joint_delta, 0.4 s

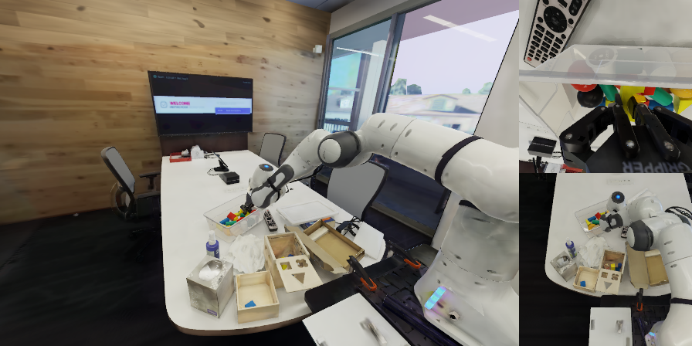R joints 13 77 5 -65 -13 168 -4, 788 249 79, 42 13 -90, -45 89 -8, 16. Camera -106 577 656, 86 -39 -34, -41 -91 2

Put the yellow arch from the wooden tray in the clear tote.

R502507497506501511500489
